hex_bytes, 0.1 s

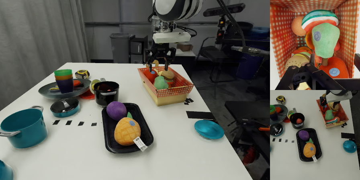R 108 260 665, 0 100 1, -97 0 -22, 73. Camera 399, 0 48 88, 100 0 0

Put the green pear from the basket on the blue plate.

7F77FF8038008008002BC
